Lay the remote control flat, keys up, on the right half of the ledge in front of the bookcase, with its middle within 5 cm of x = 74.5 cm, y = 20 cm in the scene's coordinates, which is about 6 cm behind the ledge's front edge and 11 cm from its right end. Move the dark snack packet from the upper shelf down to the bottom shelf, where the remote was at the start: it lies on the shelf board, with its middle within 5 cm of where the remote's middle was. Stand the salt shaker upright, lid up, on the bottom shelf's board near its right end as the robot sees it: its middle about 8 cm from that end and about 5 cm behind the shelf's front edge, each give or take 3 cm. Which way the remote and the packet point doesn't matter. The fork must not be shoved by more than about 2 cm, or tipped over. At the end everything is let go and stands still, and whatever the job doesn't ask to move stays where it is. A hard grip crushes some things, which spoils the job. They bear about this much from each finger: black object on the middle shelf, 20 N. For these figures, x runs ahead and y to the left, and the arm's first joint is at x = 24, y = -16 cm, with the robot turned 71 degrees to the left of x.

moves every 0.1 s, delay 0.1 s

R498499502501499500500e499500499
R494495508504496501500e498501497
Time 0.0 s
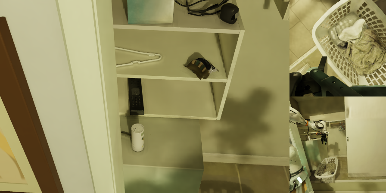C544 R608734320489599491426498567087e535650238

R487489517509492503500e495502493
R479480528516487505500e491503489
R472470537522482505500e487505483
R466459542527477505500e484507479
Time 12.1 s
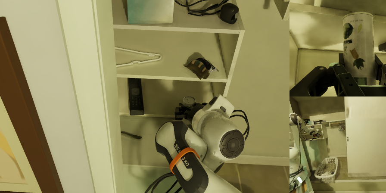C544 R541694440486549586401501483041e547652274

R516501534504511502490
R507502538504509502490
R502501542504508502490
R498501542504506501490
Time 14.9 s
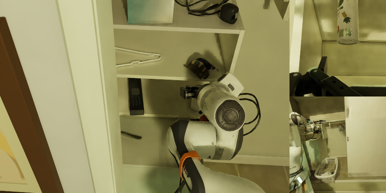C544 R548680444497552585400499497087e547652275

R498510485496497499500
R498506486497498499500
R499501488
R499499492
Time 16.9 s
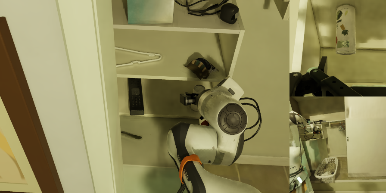C544 R548682440496555583400500495087e547651272

hold
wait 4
R495502501e500500501
R483508503498498499500e499502505
R466518506496496498500e498504512
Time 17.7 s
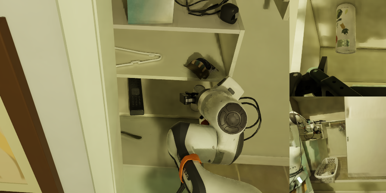C544 R546683440495555583400500495087e547652273

R448529510493495496500e498506519
R435538511491494496500e499509526
R429542511489495496500e501511531
R429540510489495497500e505514533
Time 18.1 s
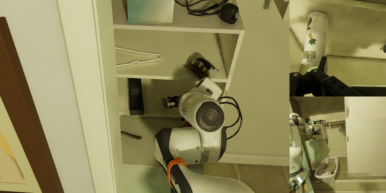C544 R527692443491561579401504486087e547654278

R433533509491497498500e509515534
R440523508493498499500e512516533
R448512507496500501500e515516531
R458500507498502502500e517515527
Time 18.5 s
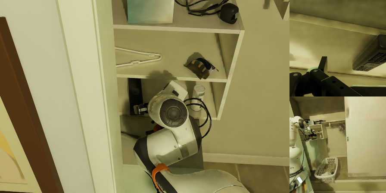C544 R505701445488567574402504481087e549657287

R468490506500503503500e518514523
R477484506501504504500e517513519
R485483505502504503500e515510515
R492488503501503502500e511508511
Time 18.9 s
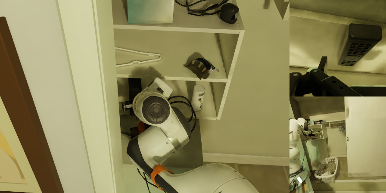C544 R496697447487564575402501483087e553661292

R496496501e507505507
R497502499
R497505498
R497506496498502498500
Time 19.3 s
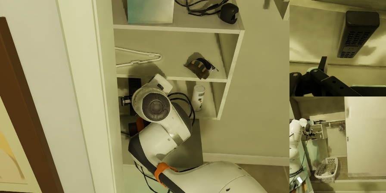C544 R496695448486563576401499483087e555662294

R497504496
R498502497
hold
hold
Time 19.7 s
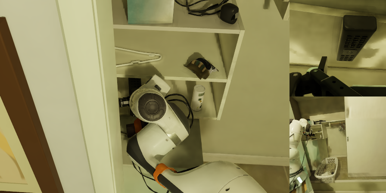C544 R495696447488565575401500485087e555662294

hold
hold
R498510508501502500492
R496521516501504500492
R494531523501505500494
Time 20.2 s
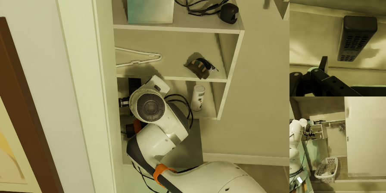C544 R495697448490564576401500487079e555663296

R493534527500505500500
R494526523500503501500
R496520518
R498515513
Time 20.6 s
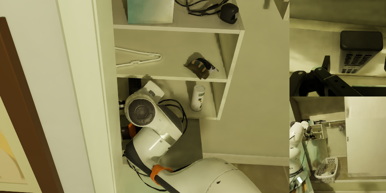C544 R493707454493565576400500491080e553667301

R500509509
R500504506
R499500504
R499498504
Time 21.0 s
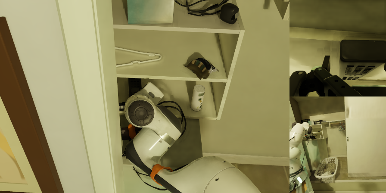C544 R494709455494565576400500491080e553669303

R499499503501500500460
R499499503501500500460
R499500503501500500460
R499500502501500500460
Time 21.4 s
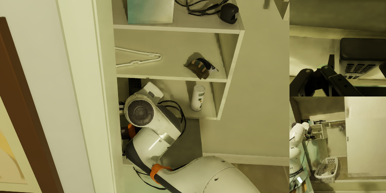C544 R494709455494565576400501492058e553669304

R500500501501499500460
R500500501501499501460
R500500501500499501460
R500500500500499500460
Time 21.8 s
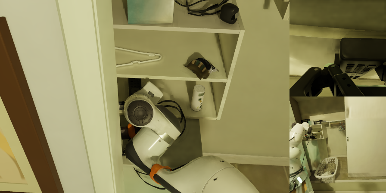C544 R494709456494564576400501492052e553669304

R504487494500496500490
R509474489500493500490
R509475489500494500490
R508481489499496499490
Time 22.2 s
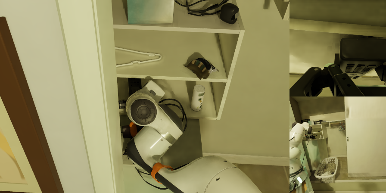C544 R495705456491563577401499488052e554669303

R503490488499497499490
R498496488498497499490
R497498488498498499490
R499499489499498499490
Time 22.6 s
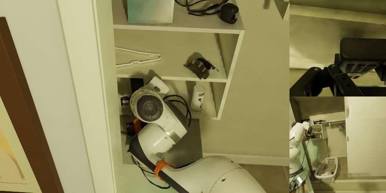C544 R496703456489563577401499487052e555668302

R501499490
R502499492
R502499495
R501499498
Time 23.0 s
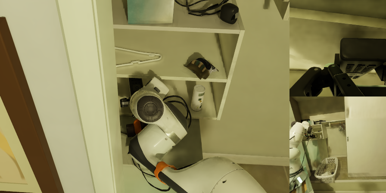C544 R496703453489564576401500486052e555667300

hold
hold
hold
hold
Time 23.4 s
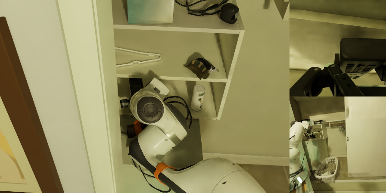C544 R496703453489564576401500486052e556666299

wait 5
R508498490499494500490
R517496478499489500490
R523495471499487500490
R529496463500487498490
R529498457500487497490
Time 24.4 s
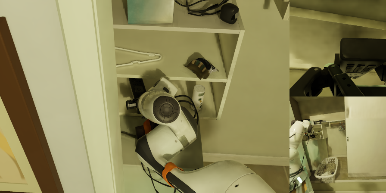C544 R501700448479564574403497474052e562664294

R526501455500488497490
R526504454500490497490
R526506454500492497490
R525507456500493497490
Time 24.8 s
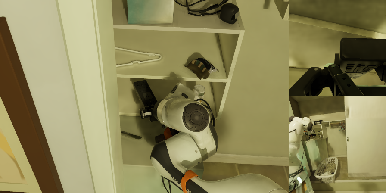C544 R510699436471564571407498464052e571660283

R525506457500493498490
R524504457500493499490
R523501459500492501490
R524498458501492501490
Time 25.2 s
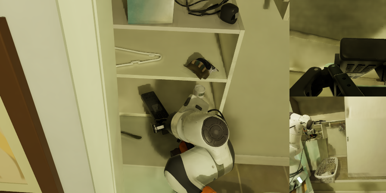C544 R519701424470565569409500460052e580659271

R524497457501491501490
R524497456501491501490
R525496455500491501490
R525496454500491501490
